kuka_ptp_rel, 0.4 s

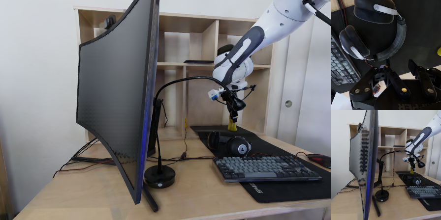R joints -3 38 2 -85 -23 125 122, 730 -79 172, 6 -30 -95, 92 -34 17, 47. Camera 9 417 348, 97 -16 -16, -16 -99 0

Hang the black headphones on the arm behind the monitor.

PTP_REL {A1 0.26, A2 2.02, A3 -0.24, A4 3.26, A5 0.32, A6 -1.61, A7 0.97}
GRIP(47.9)
